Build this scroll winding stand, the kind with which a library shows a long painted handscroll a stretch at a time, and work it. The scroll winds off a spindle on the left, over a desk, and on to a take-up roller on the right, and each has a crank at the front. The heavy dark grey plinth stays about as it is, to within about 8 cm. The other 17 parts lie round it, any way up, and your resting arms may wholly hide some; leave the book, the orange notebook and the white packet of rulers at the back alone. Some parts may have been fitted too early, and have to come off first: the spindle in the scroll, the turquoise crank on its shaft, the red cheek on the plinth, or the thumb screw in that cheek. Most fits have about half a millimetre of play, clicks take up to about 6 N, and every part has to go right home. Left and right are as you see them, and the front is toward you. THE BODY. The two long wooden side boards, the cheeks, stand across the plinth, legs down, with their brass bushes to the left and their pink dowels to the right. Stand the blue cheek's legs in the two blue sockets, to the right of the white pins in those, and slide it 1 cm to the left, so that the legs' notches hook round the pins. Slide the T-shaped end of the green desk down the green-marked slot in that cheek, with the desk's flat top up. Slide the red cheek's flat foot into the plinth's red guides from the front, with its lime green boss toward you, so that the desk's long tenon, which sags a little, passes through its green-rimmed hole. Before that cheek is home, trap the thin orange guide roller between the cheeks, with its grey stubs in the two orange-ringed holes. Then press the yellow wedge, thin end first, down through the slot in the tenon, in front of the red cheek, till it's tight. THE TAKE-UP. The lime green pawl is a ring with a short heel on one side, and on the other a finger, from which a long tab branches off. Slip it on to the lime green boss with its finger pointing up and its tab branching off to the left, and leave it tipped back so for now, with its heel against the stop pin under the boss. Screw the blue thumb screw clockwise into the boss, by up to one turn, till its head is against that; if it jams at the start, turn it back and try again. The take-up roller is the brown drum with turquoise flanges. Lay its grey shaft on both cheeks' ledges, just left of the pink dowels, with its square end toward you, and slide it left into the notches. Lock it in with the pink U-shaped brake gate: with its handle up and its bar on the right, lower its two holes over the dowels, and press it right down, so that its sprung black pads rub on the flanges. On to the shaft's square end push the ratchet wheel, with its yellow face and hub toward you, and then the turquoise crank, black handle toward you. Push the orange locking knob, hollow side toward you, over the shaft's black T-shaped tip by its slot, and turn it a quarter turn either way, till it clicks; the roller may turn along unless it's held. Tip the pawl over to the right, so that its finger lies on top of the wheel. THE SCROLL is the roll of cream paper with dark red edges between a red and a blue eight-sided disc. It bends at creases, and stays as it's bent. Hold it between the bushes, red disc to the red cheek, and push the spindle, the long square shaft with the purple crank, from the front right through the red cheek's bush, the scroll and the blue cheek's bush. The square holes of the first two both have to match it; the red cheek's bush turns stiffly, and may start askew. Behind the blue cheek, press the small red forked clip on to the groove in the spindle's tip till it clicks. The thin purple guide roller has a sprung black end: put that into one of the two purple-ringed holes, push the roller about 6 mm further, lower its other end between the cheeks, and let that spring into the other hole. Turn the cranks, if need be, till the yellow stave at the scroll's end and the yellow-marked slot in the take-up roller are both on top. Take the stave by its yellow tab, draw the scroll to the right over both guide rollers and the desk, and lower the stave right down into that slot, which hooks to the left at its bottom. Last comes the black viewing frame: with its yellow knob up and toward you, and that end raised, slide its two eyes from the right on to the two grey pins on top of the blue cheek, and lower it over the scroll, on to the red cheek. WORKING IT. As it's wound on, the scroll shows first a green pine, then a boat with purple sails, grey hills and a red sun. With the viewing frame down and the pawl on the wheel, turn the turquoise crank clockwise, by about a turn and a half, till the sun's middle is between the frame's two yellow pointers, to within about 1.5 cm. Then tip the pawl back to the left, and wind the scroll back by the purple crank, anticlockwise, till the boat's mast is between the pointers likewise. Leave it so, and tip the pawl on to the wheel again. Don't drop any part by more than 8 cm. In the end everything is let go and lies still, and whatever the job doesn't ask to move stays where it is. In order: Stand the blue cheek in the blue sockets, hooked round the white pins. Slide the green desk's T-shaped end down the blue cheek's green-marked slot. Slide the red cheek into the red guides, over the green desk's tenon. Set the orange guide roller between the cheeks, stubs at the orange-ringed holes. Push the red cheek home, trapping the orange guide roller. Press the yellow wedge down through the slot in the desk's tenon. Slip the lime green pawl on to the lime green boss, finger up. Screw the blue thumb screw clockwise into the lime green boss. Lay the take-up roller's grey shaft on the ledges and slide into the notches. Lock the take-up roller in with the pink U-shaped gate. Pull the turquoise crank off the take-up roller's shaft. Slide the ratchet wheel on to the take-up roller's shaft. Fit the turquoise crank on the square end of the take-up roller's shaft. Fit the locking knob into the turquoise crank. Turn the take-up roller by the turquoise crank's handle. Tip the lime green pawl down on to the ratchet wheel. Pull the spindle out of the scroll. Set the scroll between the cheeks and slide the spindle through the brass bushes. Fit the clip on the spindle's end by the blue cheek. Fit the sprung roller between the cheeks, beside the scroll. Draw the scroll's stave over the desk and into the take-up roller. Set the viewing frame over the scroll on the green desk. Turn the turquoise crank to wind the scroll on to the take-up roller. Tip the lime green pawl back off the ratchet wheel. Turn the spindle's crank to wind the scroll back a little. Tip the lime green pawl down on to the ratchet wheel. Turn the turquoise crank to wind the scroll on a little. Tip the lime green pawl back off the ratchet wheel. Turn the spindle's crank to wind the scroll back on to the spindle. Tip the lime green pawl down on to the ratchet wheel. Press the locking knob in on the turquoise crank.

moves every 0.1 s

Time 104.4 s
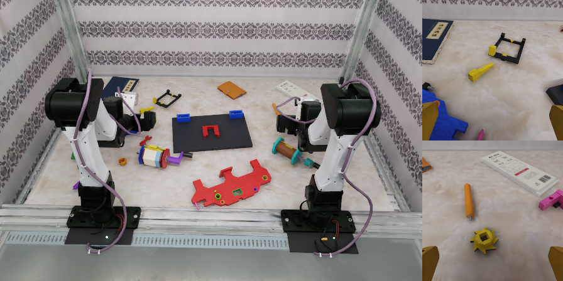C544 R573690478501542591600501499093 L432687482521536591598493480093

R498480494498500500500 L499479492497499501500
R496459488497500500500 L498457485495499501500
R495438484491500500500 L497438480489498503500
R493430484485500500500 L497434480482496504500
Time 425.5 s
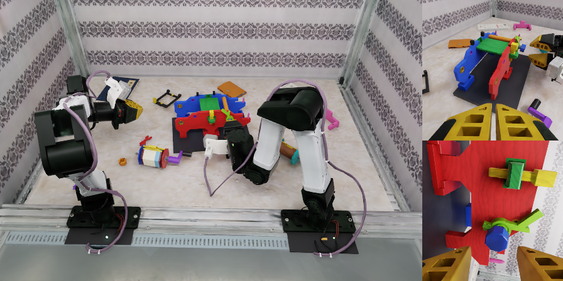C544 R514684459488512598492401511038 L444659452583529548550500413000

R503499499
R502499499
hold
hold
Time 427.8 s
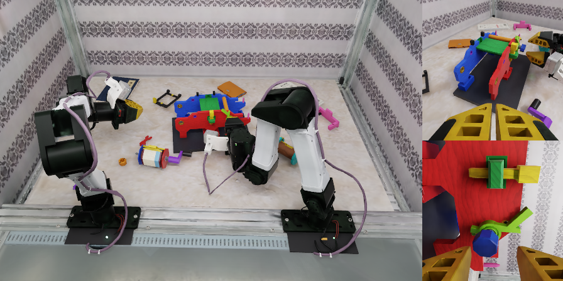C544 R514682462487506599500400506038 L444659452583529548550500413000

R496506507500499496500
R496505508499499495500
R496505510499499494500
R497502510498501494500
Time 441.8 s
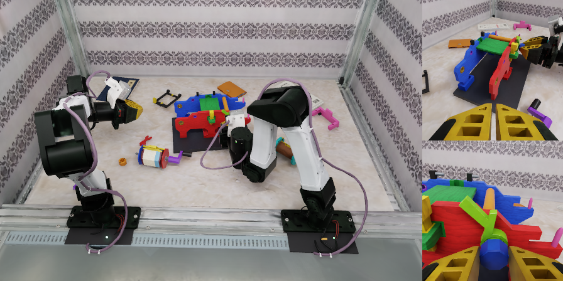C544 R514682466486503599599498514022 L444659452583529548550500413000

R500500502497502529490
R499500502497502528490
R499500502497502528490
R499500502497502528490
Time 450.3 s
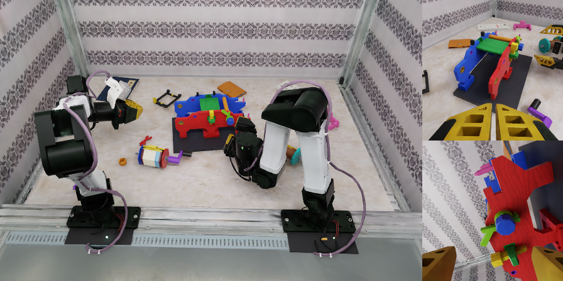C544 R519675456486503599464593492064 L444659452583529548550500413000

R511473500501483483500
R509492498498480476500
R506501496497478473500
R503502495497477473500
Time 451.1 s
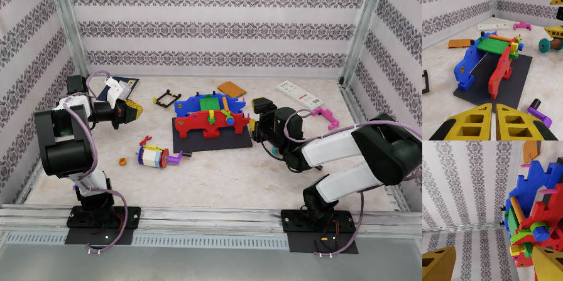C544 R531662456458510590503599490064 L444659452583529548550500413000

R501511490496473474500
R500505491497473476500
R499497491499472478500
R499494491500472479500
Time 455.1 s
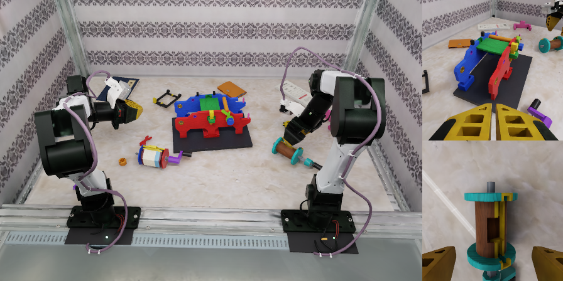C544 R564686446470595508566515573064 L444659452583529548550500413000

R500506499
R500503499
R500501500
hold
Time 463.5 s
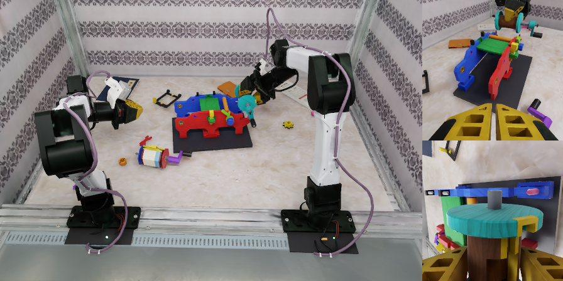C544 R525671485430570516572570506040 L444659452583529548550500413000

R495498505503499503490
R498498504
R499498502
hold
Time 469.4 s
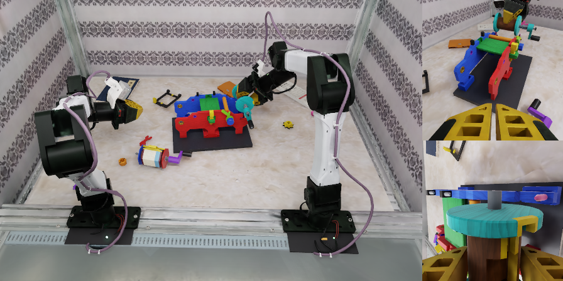C544 R523673485429568517570570510040 L444659452583529548550500413000

R502513499499500500490
R502514499
R502514499498501500490
R503514499496501501490
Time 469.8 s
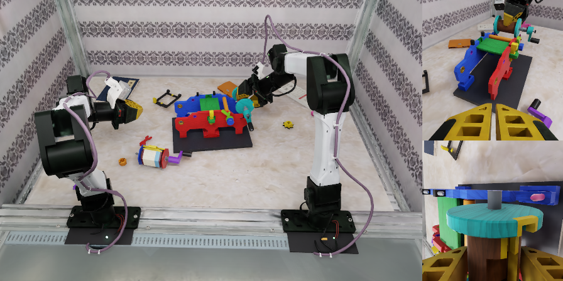C544 R523675485429568517570570511040 L444659452583529548550500413000

R503513499495501501490
R503511499494501500490
R502510499494501499490
R501508499495501498490
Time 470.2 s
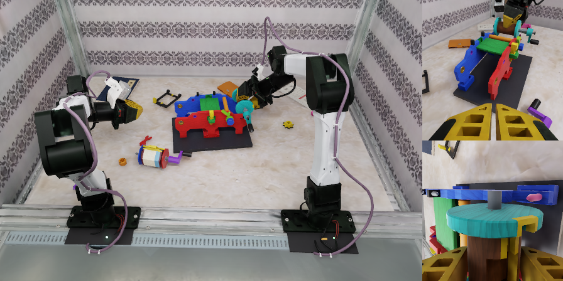C544 R523676485429569517570570510040 L444659452583529548550500413000

R502506499497501497490
R503505499498501498490
R502505498499501500490
R502505498497501500490
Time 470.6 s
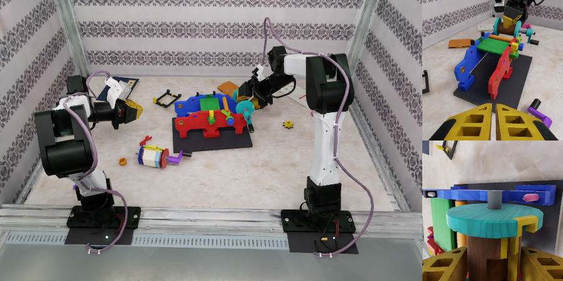C544 R524677485430569517571570510040 L444659452583529548550500413000

R501504499496501500490
R501502499496501500490
R501502499497501500490
R501502499497501500490
R501502499497501500490
R501502499497501500490
R501502499497501500490
R501502499497501500490
R501502499497500500490
R501502499
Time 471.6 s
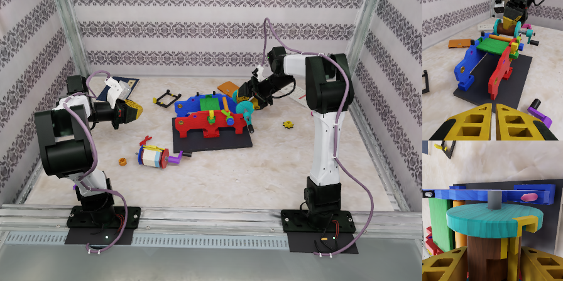C544 R524678485430570516571570509040 L444659452583529548550500413000

R501501499
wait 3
R499507499501500501490
R499513500502500501490
R499514499
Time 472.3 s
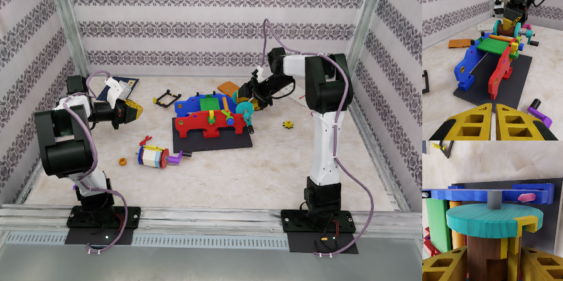C544 R524679485430570516571570509040 L444659452583529548550500413000

R500517498
R500517498499500501490
R500518498
R500517498498500501490
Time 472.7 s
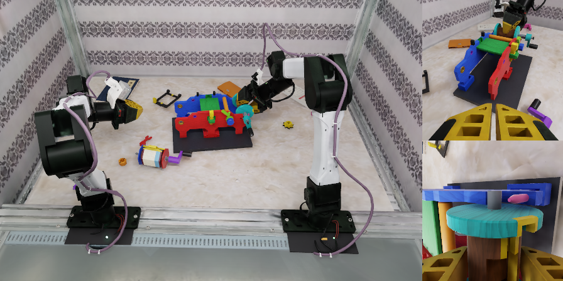C544 R524682485430570516571570508040 L444659452583529548550500413000

R500516497498500501490
R500516497498500500490
R499517497498500499490
R499515497
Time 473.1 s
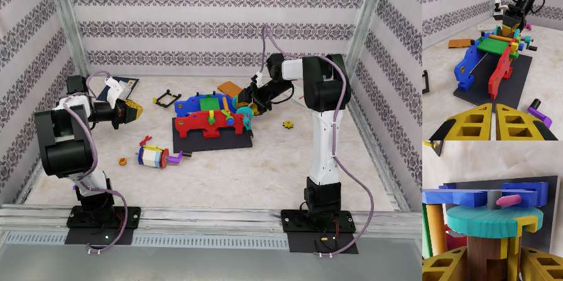C544 R524684485430570515572570507040 L444659452583529548550500413000

R500513497500500499490
R502510497501501498490
R502509497
R501509497501501500490
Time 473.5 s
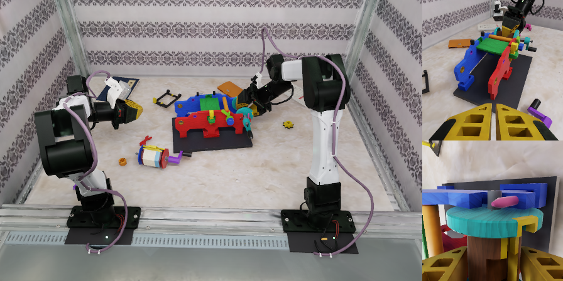C544 R524685486430570515571570508040 L444659452583529548550500413000

R502509496
R502508496
R502508496
R502508496
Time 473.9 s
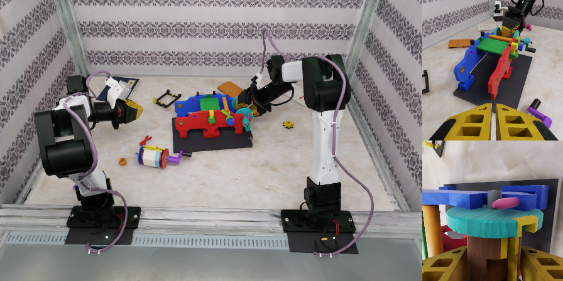C544 R524685486429569516570571509040 L444659452583529548550500413000

R503508496
R502508496498501498490
R502508496498501498490
R503507496498501498490
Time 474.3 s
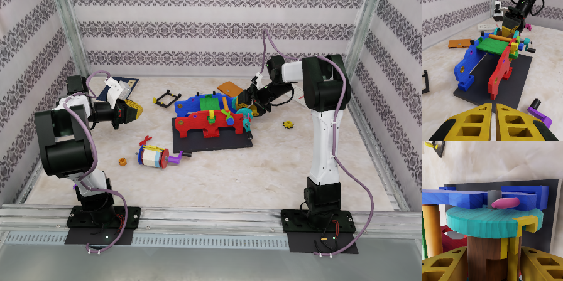C544 R524685486429568516570571509040 L444659452583529548550500413000

R495503496499499500490
R488498496500497502490
R485498496500497503490
R483497495499497503490
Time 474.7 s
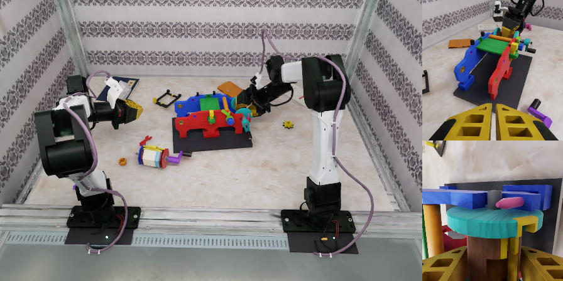C544 R522685485429568516570571510040 L444659452583529548550500413000

R482497495500498503490
R484496496500499504490
R486496496500499504490
R488496496500499503490
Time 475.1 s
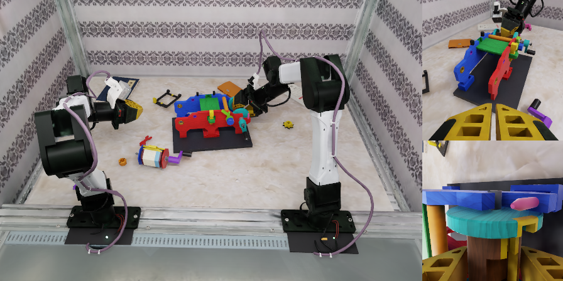C544 R520685485428567516569572509040 L444659452583529548550500413000

R489496496500500503490
R489496496500499502490
R489496496500497502490
R489496496500497502490
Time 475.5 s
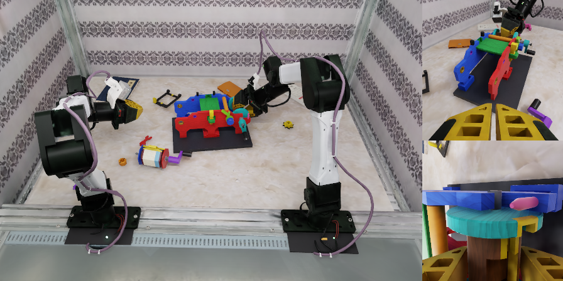C544 R520685485428567517569572509040 L444659452583529548550500413000

R489496496500497502490
R489496496500497502490
R489496496500497502490
R489496496500497502490
R489496496500497502490
R490496496500497502490
R490496496500497502490
R490496496500497502490
R490496496500497502490
R489496496499495502490
R489496496499494502490
R486495495499494503490
R484494494499494505490
R482493493500495505490
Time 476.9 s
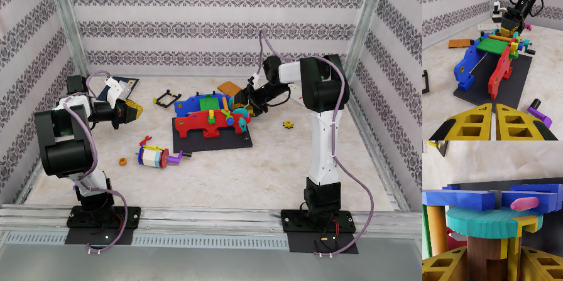C544 R520685485428568516569572508040 L444659452583529548550500413000

R482493493500496505490
R482493493500498505490
R482494493500496505490
R482494493500494505490
R482494493500494505490
R482493493500494505490
R482494493500494505490
R482494493500494505490
R482493493500494505490
R482494493500494505490
R482494493500494505490
R482493493500494505490
R482493493500494505490
R482494493500494505490
R485495494500493504490
R487496495500492504490
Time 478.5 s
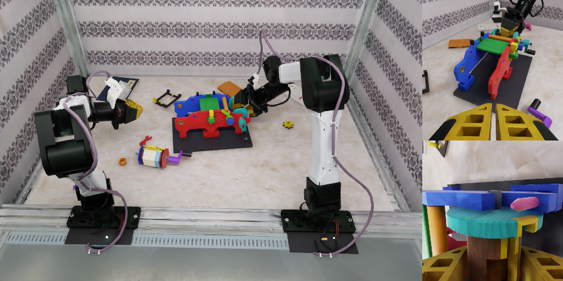C544 R520685485428568516569572508040 L444659452583529548550500413000

R484494493499492505490
R481493492500493506490
R479492491500493507490
R477491490500493508490
R477491490500495508490
R477491490500497508490
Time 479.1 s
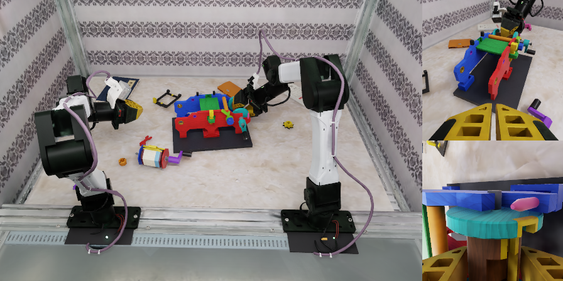C544 R520685485428568516569572508040 L444659452583529548550500413000

R477491490500495508490
R477491490500493507490
R477491490499490507490
R477491490499489507490
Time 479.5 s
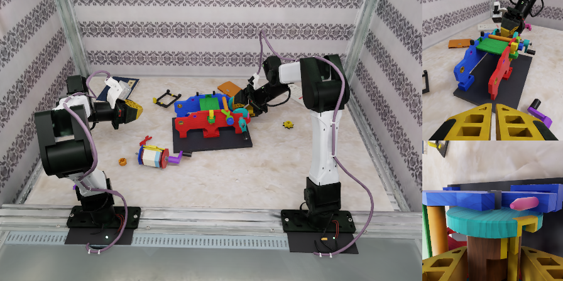C544 R520685485428568516569572508040 L444659452583529548550500413000

R477491490499491507490
R477491490500493507490
R477491490500493508490
R477491490500493508490
R477491490500493507490
R477491490500493507490
R477491490500493508490
R477491490500493508490
R477491490500493507490
R477491490500493507490
R486495494500496505490
R495498497500499502490
R504502501500501499490
R512505504499504496490
R511505504499504496520
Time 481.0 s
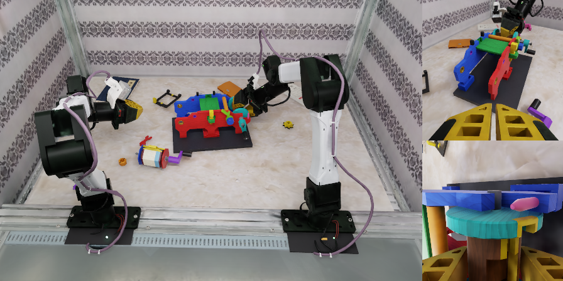C544 R520685485428568515569572508040 L444659452583529548550500413000

R511504504499503496520
R511504503500503496518
R510503504500503497500
R509502505501503497500
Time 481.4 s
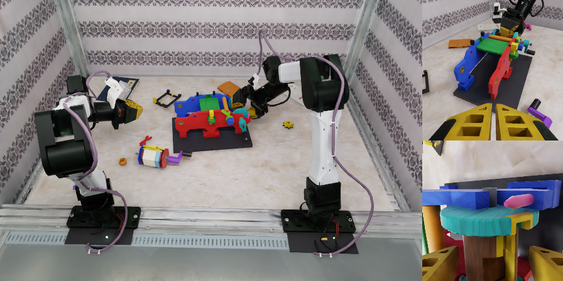C544 R521686485429569515570571506058 L444659452583529548550500413000

R509502505501502498500
R508502505501502498500
R506501503
R512488492499498501500
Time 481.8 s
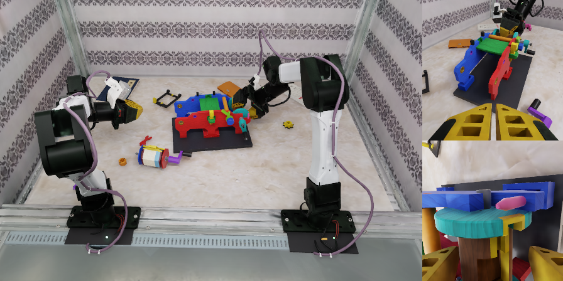C544 R522686485431570516572570505058 L444659452583529548550500413000

R518475481497494503500
R516473484499494503500
R512472489501496502500
R505475495504497502500
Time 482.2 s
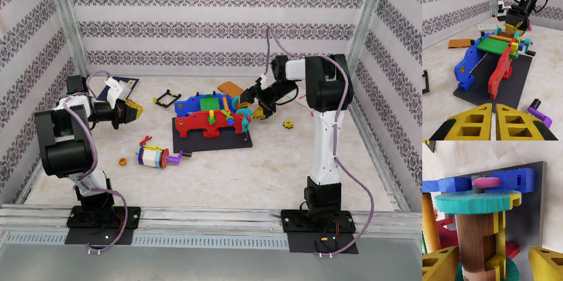C544 R527685483431571512572570502058 L444659452583529548550500413000

R502476500505498502500
R503475504507499502500
R503475506507499502500
R502475506508499502500
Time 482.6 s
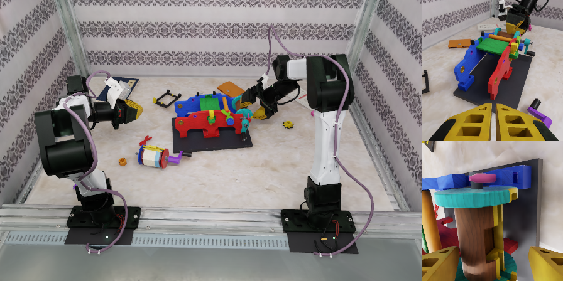C544 R529684482431571512572570501058 L444659452583529548550500413000

R500476506508499502500
R499477505508498502500
R499477505507498502500
R499477504507498502500
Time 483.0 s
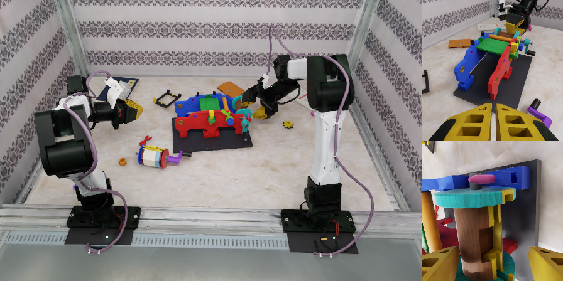C544 R529684483431571512572570501058 L444659452583529548550500413000

R499477505508498502500
R498479504507498502500
R498485503505498502500
R498493501
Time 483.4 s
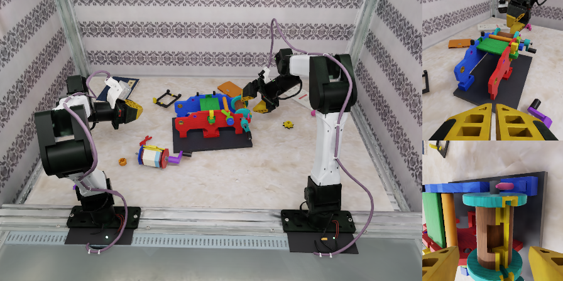C544 R529678484430570516571570507058 L444659452583529548550500413000

R498500499
R498502498
R498502499
R499502499
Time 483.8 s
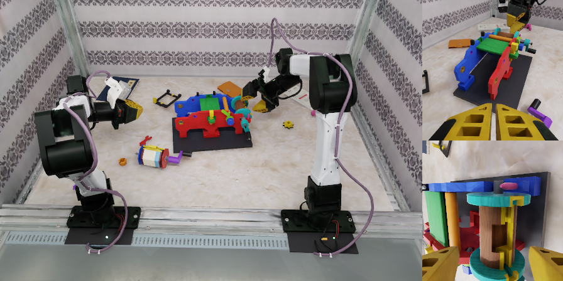C544 R529677484429569516571571507058 L444659452583529548550500413000

R499503499
R500503499
R500503499
R500503500
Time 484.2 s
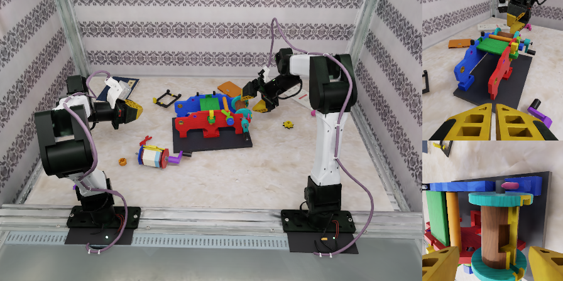C544 R529677484429569516570571507058 L444659452583529548550500413000

R500503500
R500503500
R500503500
R500503500
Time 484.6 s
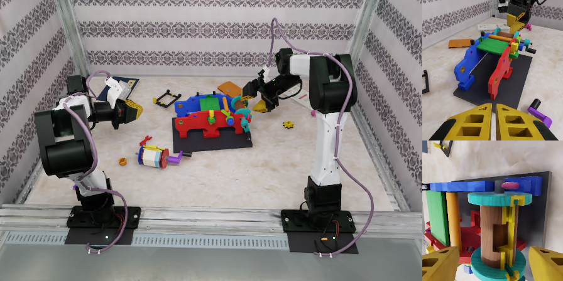C544 R529677484429569516570571507058 L444659452583529548550500413000

R500503500
R500503500
R500503500
R500503500
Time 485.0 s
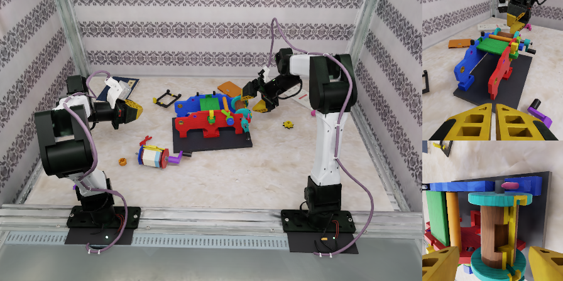C544 R529677484429569516570571507058 L444659452583529548550500413000

R500503500
R500503500
R500503500
R500502500
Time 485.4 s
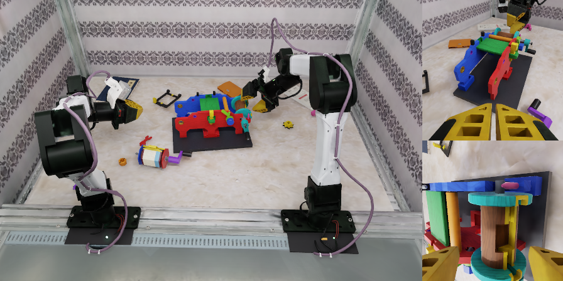C544 R529677484429569516570571507058 L444659452583529548550500413000

R500502500
hold
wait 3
R496505504501502500500
R492509509503504500500
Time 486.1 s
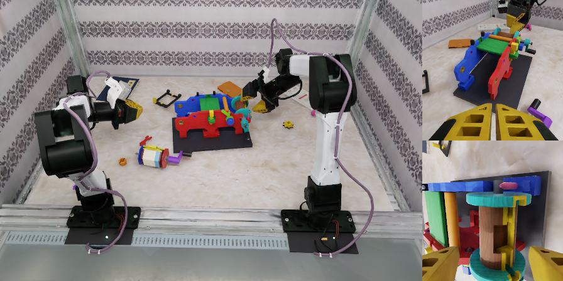C544 R529678484429569516570571507058 L444659452583529548550500413000

R491512510503505499500
R491515509503504499500
R491514508503504498500
R493513508503504498500
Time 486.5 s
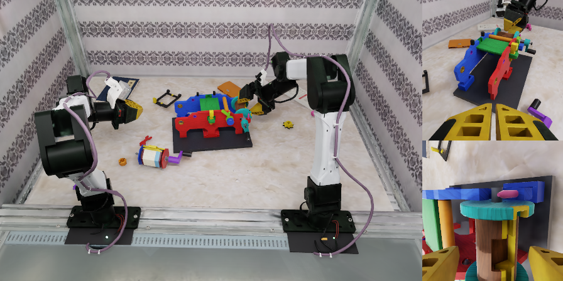C544 R526681485429568518570572506058 L444659452583529548550500413000

R496511507503503498500
R496510507503503498500
R496510506503503498500
R495510505503503498500
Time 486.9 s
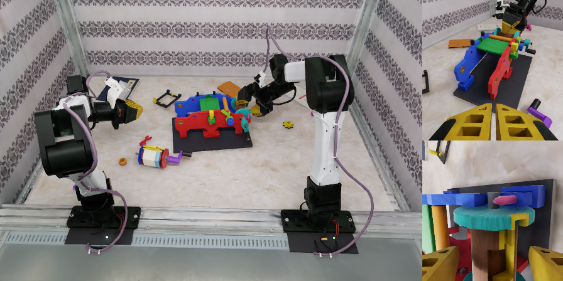C544 R525683486429567520570572506058 L444659452583529548550500413000

R495509502502501498500
R496507499501500498500
R498505499
R499504500
R499504500
R499504500
R499504500
R499504500
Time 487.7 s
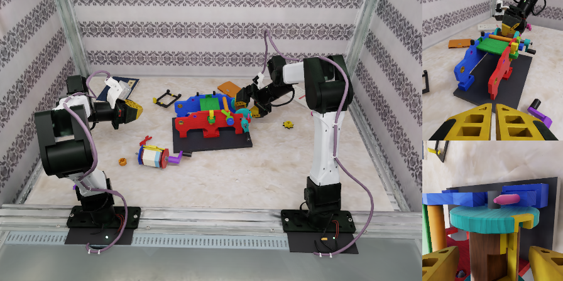C544 R524684485429568519570571506058 L444659452583529548550500413000

R500504500
R500502501
R501500502
R500499502
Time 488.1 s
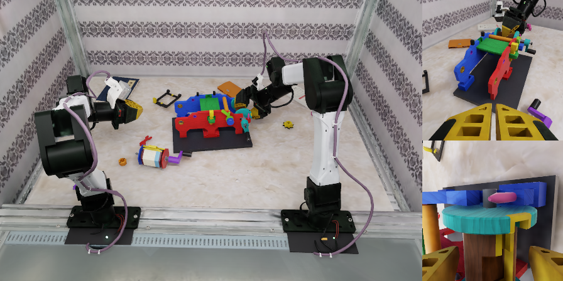C544 R524686485430569520571570506058 L444659452583529548550500413000

R500498502
hold
hold
hold
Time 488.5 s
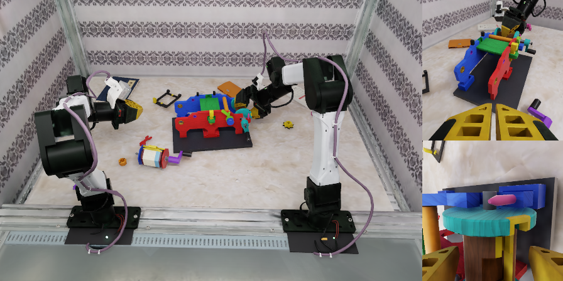C544 R524686486430569520571570506058 L444659452583529548550500413000

R500499500500500501460
R500499500500500501460
R500499499500500501460
R502501499500500499462
